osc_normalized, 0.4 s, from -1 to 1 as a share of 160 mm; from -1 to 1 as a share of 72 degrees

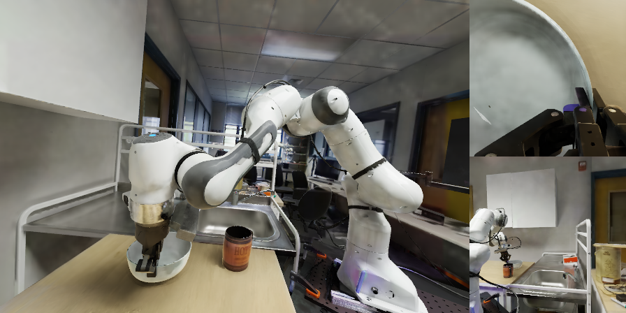R 466 480 54, 16 -16 -97, -64 74 -23, 7. Camera 90 731 383, 54 -84 -5, -83 -54 9

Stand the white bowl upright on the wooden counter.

[0.001, 0.000, -0.060, 0.000, 0.000, 0.000, 0.99]
